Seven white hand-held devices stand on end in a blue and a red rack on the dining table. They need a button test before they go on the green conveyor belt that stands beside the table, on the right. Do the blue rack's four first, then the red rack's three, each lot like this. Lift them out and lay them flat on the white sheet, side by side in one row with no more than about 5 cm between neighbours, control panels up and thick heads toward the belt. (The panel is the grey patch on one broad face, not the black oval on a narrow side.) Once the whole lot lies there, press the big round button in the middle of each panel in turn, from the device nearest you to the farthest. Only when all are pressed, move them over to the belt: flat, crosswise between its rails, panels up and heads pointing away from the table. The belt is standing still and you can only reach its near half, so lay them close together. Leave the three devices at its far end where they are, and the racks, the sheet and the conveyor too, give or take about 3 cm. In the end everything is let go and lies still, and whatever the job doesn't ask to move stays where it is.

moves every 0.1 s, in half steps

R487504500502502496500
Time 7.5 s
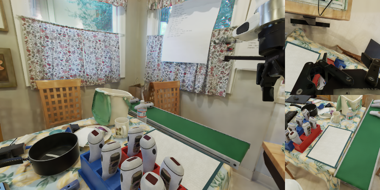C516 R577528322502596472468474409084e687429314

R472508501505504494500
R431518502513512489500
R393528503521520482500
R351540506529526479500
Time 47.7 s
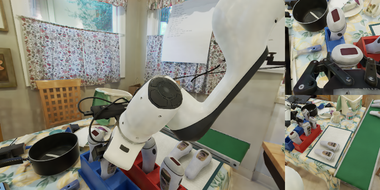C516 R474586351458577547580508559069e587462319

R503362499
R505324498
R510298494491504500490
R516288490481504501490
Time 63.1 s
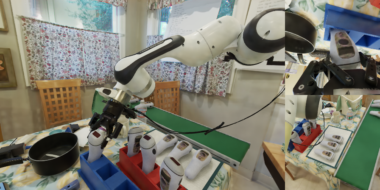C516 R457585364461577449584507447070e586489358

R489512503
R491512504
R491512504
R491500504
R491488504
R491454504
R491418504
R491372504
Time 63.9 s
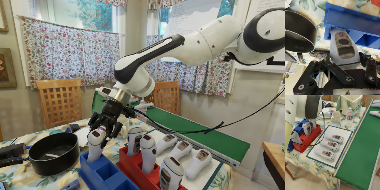C516 R456583364461577449585508447070e586488358

R493330505
R498306504499510497460
R507300504495516493460
R514312503488528485460
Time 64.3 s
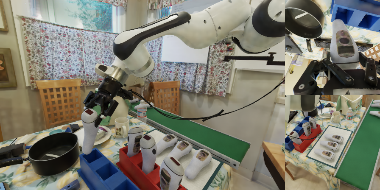C516 R452559365458576450582509444069e588479357

R526332498482536475490
R531370496471550465490
R530400495464560461490
R532438499456570455490
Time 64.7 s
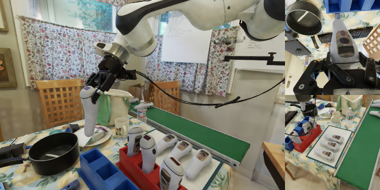C516 R453540366457576451566490426069e591470355

R535464502451576452490
R553482523447580450490
R571488541445582449490
R595488568445582449490
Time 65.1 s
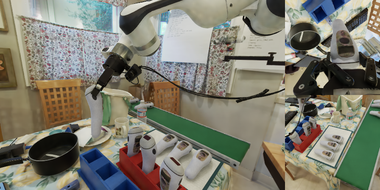C516 R456541370456574450529458414069e593467356

R613484586444582451490
R627482598443582450490
R635480600440582451490
R637480596440582451490
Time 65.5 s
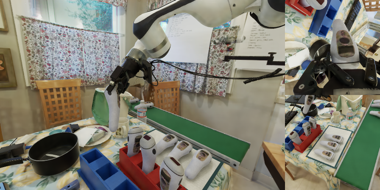C516 R471543387453572450482436425069e599461360

R634480590438580450490
R632480585438580450490
R627480584437580452490
R625492585436580451490
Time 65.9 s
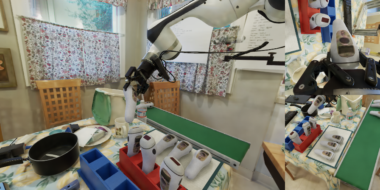C516 R488546404451571449441430459069e606458365

R622502586435580452490
R619534587435578452490
R617560588434578454490
R610592587432578453490
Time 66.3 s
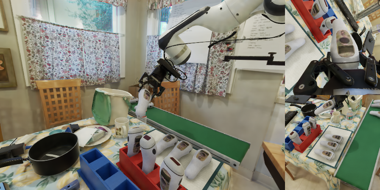C516 R505554419450569448418443504069e610459371

R604616590432578453490
R585628578431576455490
R567628571433574456490
R535622550437568460490
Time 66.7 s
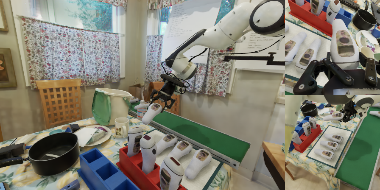C516 R521577431447567447417473548069e611470379

R512618533443560466490
R495614518453550473490
R486614513461540480490
R485604515472530485490
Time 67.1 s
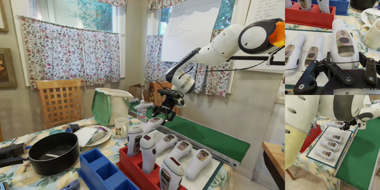C516 R523598431447564445427498568069e609485384

R485594519481522493490
R484566521488518498490
R485540524492514503490
R485508524494512503490
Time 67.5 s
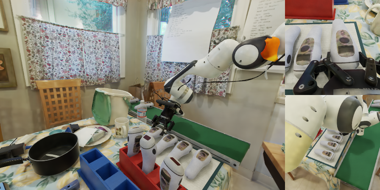C516 R523613431447564444429503571069e608497386

R485486524494512503490
R486474522494512503490
R488472519494512503490
R492474516493510505490
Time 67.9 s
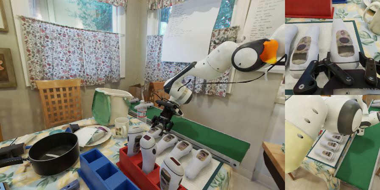C516 R522613432446564445430503571069e608499386

R494476512493510505490
R494480511494508503490
R498484504495506502490
R498486499
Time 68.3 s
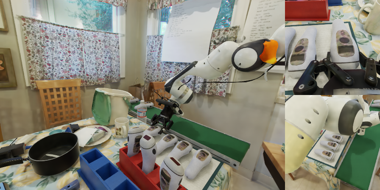C516 R522611435443562446433503574069e608499387

R498490495
R499492493
R500494496
R502494496
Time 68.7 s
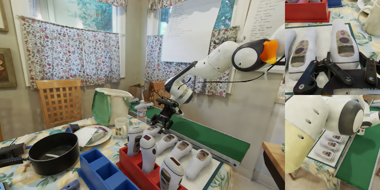C516 R521611434443562446433504574069e609499387

R503496499
R504496497
R504498497
R506500497
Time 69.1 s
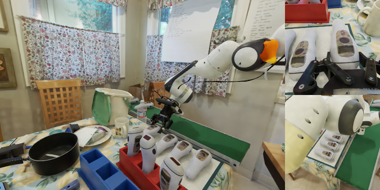C516 R521610434443561446433504574069e609498387

R506502497
R506502497
R504502497
hold
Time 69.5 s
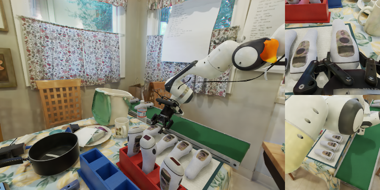C516 R521610434443561445433504575069e609498387

hold
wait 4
R503514506498500495490
R510524512498500487490
R512534515496500482490
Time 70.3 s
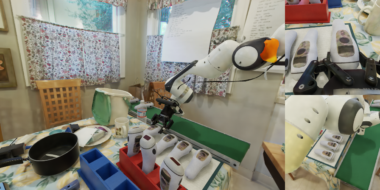C516 R522610434444562445434506575069e609498387

R513540518495500479490
R507538517498498483490
R502534513498498487490
R500528509498498490490
